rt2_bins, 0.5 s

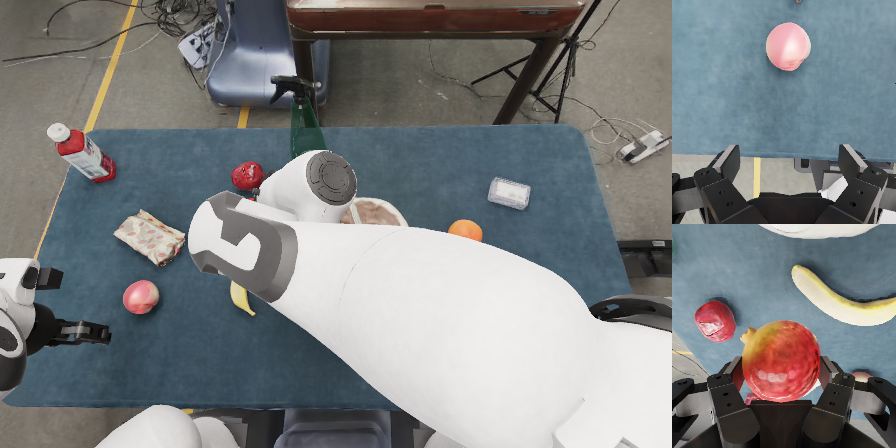R 440 147 192, 23 49 -84, -97 14 -19, 64. L 198 423 203, -1 0 -100, 6 -100 0, 85. Camera 138 -35 852, 39 4 -92, 2 -100 -3

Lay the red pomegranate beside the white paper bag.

0 127 166 104 114 127 119 184 128 128 128 128 128 128 0
